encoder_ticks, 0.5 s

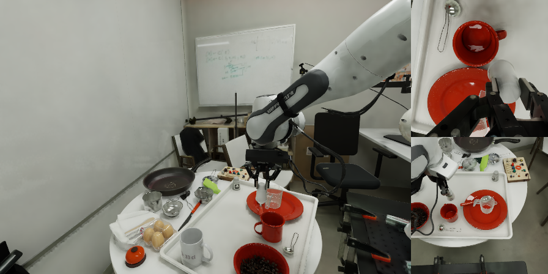R joints 84 43 -77 -135 58 132 42, 493 34 207, 2 -4 -100, 97 25 1, 31. Camera 315 732 595, 50 -83 -26, -86 -51 -5
3004,2543,1173,508,2707,3546,2531,31

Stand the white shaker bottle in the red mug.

3034,2496,1212,430,2746,3603,2518,0
